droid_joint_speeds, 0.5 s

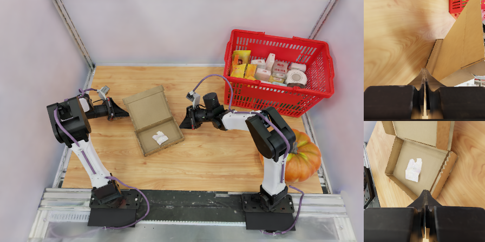R joints 33 114 61 17 -40 19, 323 43 66, 17 87 -46, 65 -45 -61, 0. L joints 24 123 72 -30 70 10, 387 307 59, 44 -83 -34, -15 -44 88, 0. Camera -164 17 952, 50 3 -87, 3 -100 -2

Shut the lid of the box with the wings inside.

[-0.01, 0.00, 0.01, -0.01, -0.01, -0.01, 1.00, -0.05, -0.22, -0.17, 0.02, -0.03, -0.01, 1.00]
